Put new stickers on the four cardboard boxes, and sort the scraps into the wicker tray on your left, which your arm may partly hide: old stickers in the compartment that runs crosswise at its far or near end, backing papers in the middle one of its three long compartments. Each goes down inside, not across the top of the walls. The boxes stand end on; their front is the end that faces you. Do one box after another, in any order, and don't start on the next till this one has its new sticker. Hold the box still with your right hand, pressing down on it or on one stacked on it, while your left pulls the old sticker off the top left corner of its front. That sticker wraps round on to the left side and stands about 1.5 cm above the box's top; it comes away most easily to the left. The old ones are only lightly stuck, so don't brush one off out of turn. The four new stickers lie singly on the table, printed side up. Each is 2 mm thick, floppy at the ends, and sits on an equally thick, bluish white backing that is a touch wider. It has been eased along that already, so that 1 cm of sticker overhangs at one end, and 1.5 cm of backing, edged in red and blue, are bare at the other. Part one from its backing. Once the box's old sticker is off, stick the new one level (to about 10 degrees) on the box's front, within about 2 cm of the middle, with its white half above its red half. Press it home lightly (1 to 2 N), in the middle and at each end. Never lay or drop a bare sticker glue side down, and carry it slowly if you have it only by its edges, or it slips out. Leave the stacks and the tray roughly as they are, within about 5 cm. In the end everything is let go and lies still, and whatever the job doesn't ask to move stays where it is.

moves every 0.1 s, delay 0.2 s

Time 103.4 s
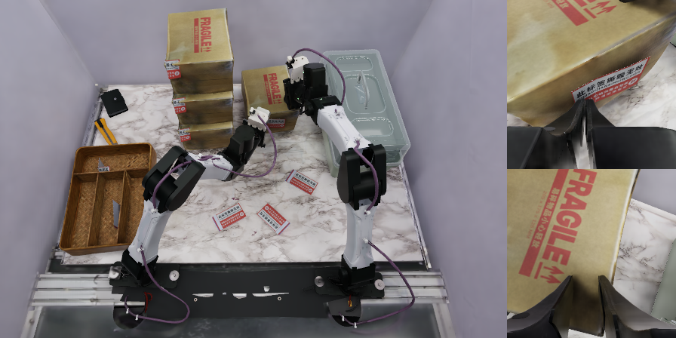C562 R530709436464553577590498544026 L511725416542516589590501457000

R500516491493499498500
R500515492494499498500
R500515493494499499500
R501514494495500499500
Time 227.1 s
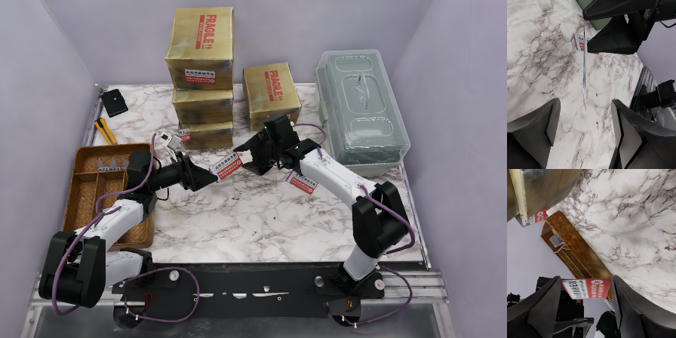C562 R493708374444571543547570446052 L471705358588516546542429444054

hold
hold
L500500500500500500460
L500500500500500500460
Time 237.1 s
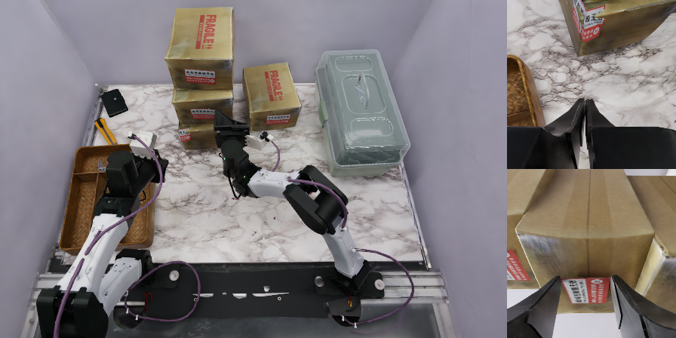C562 R478697404496499600502600501052 L437708371528540587596487474000

L523458544521501500500
L519459538519500500500
L519457540520500500500
L519455540521500500500
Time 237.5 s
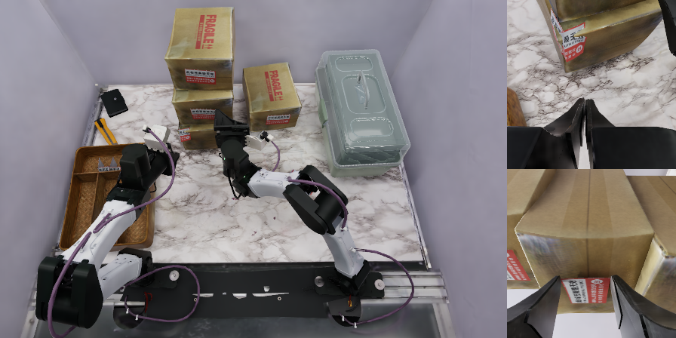C562 R478697404496499600502600501052 L444708379533536587594489468000

L522457542521501500500
L519460538519500500500
L513461534518499500500
L509461532517498500500
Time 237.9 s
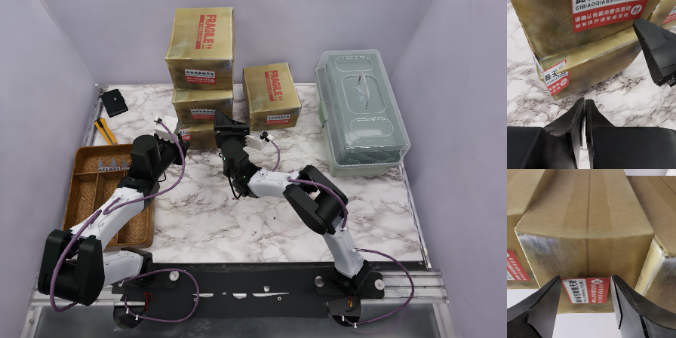C562 R478697404496499600502600501052 L452705387538529588592492462000

L507463530516498499500
L507466526514498499500
L506469523513498499500
L505469521512498499500
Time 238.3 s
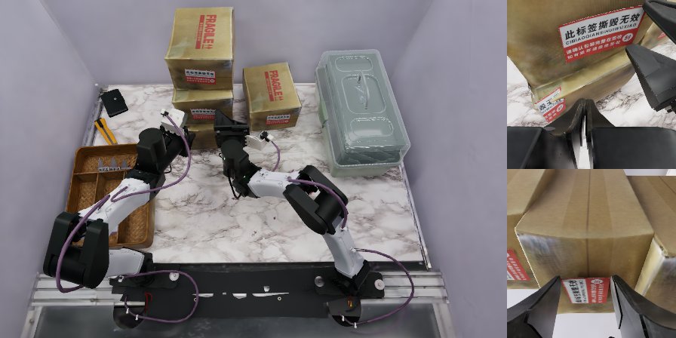C562 R478697404496499600502600501052 L454703393540524589592495460000

L503470518512497499500
L502472518511497499500
L501473518510497499500
L500473520509497499500
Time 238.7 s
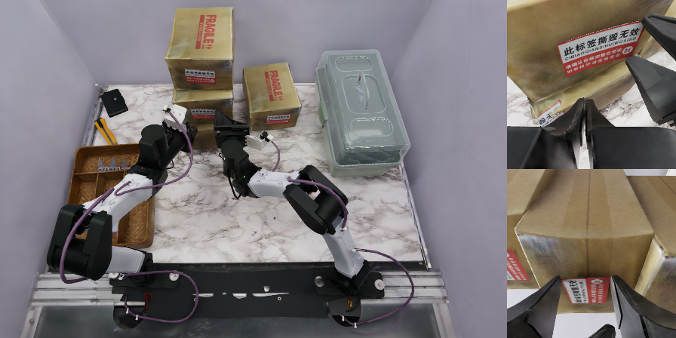C562 R478697404496499600502600501052 L456701395540521589591496459000

L500474518509496499500
L499474515509496499500
L499476512509497499500
L498476512509496499500
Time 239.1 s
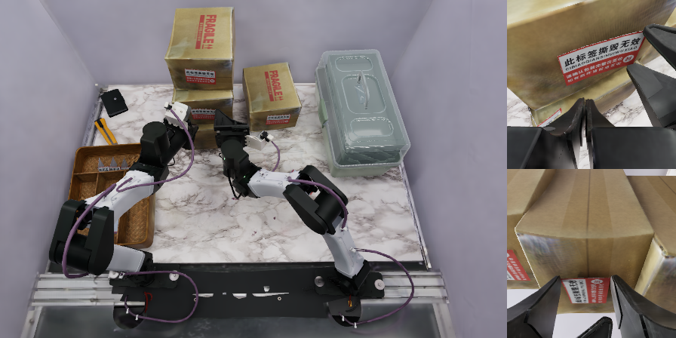C562 R478697404496499600502600501052 L456701397540521589591497459000

L498476512509496499500
L498476511509496499500
L499479510508497499500
L499485507505497499500
L499492504503498500500
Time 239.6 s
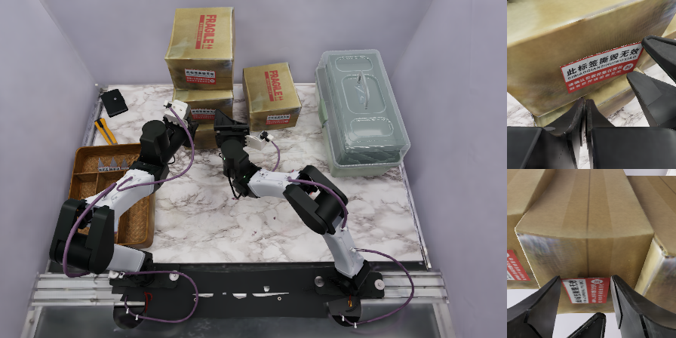C562 R478697404496499600502600501052 L456697399540516590592498460000

L499499501
L499502500
L500503499
L500503499
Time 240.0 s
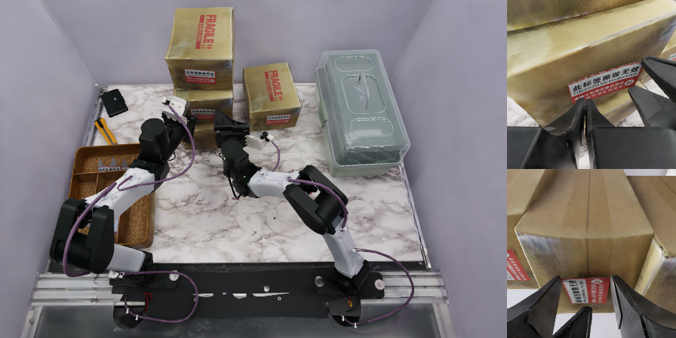C562 R478697404496499600502600501052 L456694400538513592592499462000

L500503499
L500503499
L500503499
L500503499
L500503499
L500503499
L500503501
L500503503
L500502506
L499500508
L499497509
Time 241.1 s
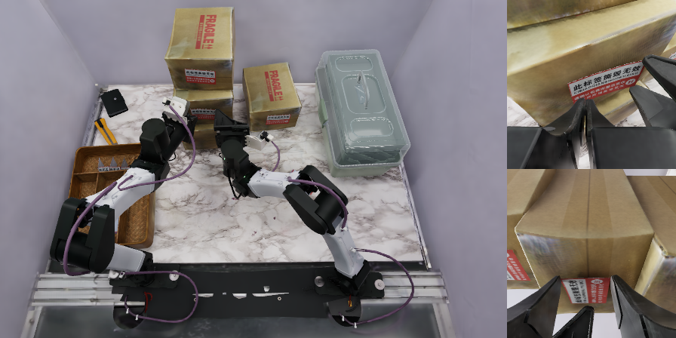C562 R478697404496499600502600501052 L456696401538514591592499462000

L499495508
L499495507
L499495505
L498495504
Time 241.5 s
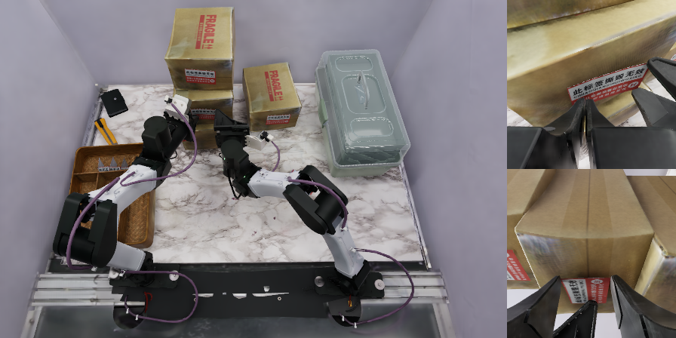C562 R478697404496499600502600501052 L457696403538514591592499462000

L498496502
L498496502
L498496502
L498496502
L498496502
L498497502
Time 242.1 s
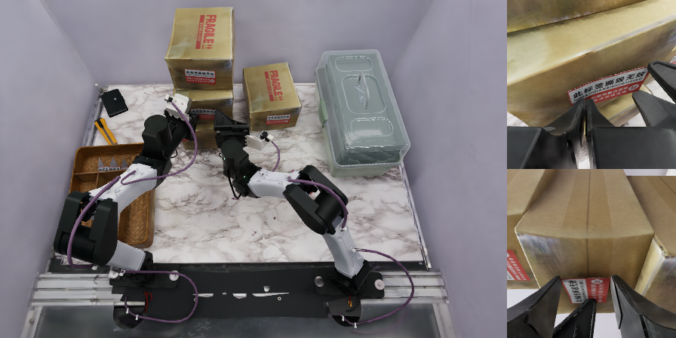C562 R478697404496499600502600501052 L457696403538514591592499462000

L498498501
L499498501
L499498501
L499498501
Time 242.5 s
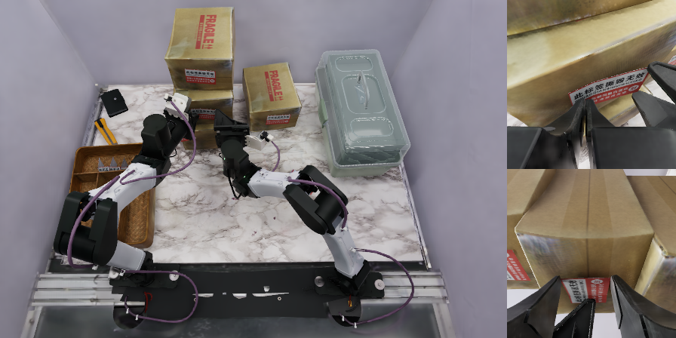C562 R478697404496499600502600501052 L457695403539514591592499461000

L499498501
L499498501
L499498501
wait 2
R500500501500500500522
R500500501500500500522
R500500500500500500517
hold
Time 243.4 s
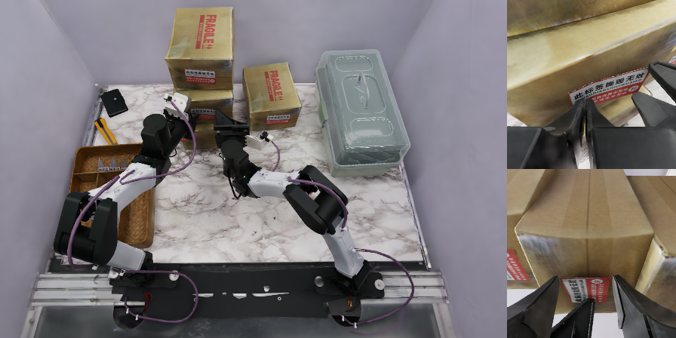C562 R478697404496499600502600501073 L457695403539514591592499461000

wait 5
R503500497
R506500493
R513500486
R520501479
R527487473502499499460
R529465471506499499460
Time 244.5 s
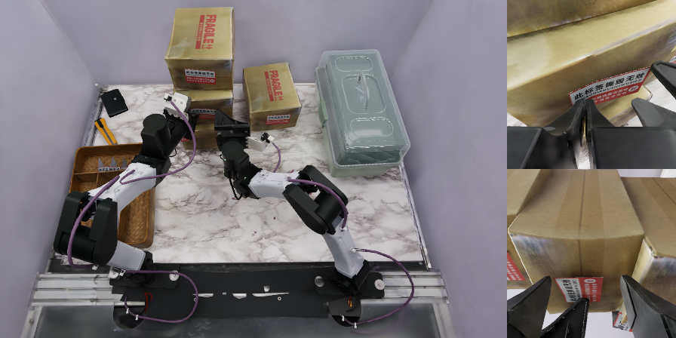C562 R480702402496502600506600498073 L457695403539514591592499461000

R526441476510497496465
R522431481512496492491
R518438485511496489494
R516445487510495485500
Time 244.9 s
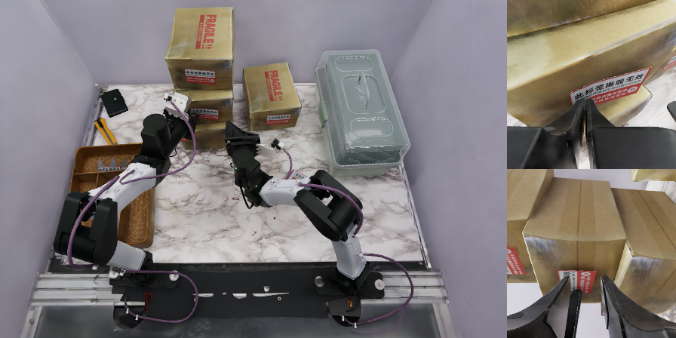C562 R488694396496499600511599501027 L457695403539514591592499461000

R514453488509494481500
R510464489507494481500
R509463490507494478500
R508461491507493476500
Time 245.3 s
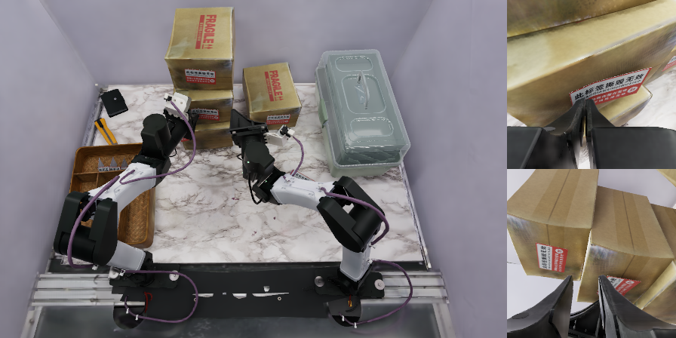C562 R493676394492489599525596512026 L457695403539514591592499461000

R505470492506494480500
R504463495508493480500
R502455496509493479500
R501450499511492475500
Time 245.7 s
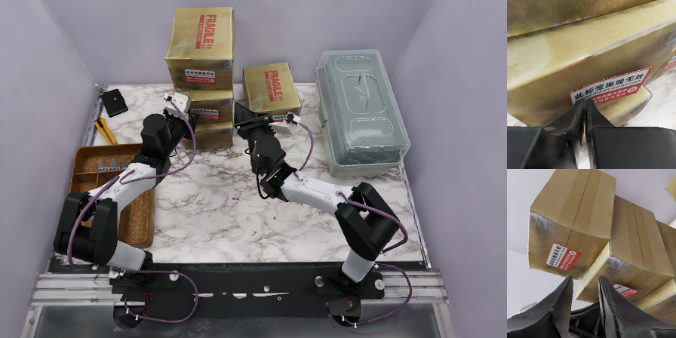C562 R495670394487487598540590517026 L457695403539514591592499461000

R501445500512492474500
R499447502513491474500
R496453504512491473500
R493461507511491472500
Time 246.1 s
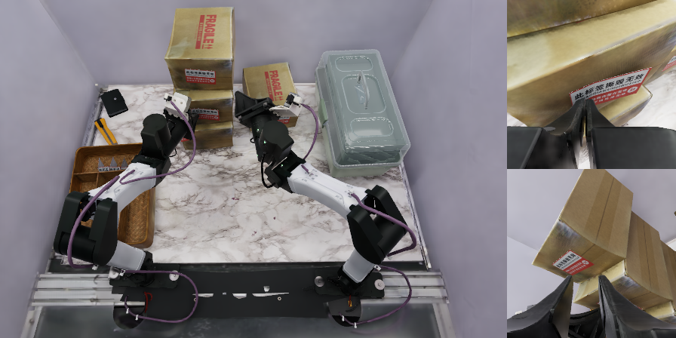C562 R495657397479483596558577526026 L457695403539514591592499461000

R490466510511491471500
R486472514511491470500
R481483519510491469500
R477494524508491468500
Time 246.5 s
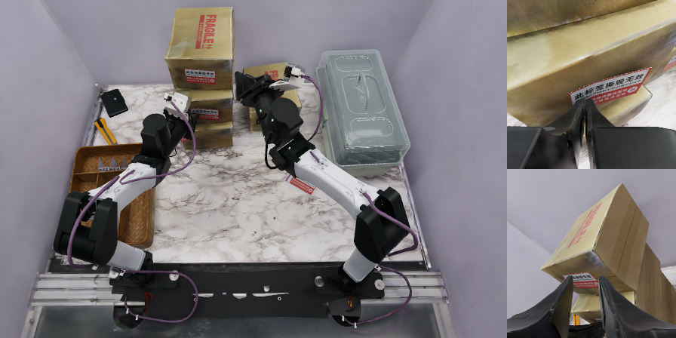C562 R495642402470476592571559538026 L457695404539514591592499461000

R475498526508491468500
R475498527508491470500
R476497527508492472500
R477498525508492474500
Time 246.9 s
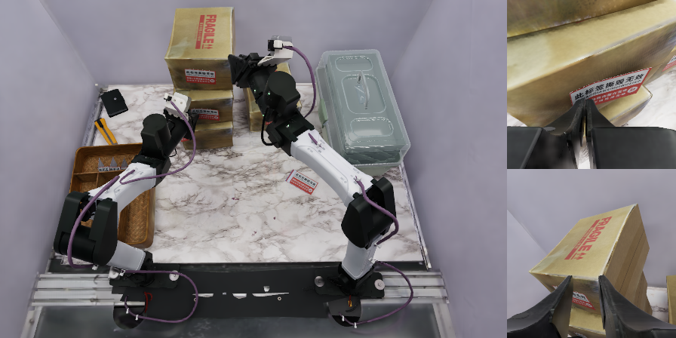C562 R489638411458479588582534547026 L457695404539514591592499461000

R478500524507493476500
R480504520506493479500
R482505518505494481500
R485508514503495484500
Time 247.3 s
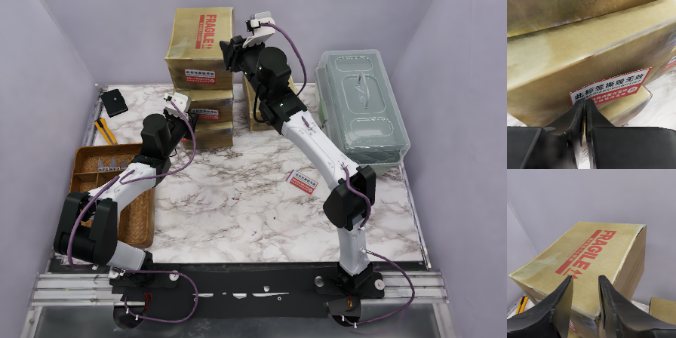C562 R482636421450481584584512553026 L457695404539514591592499461000

R486508512502495486500
R490513506499496488500
R493517501496497490500
R496523497493498491500
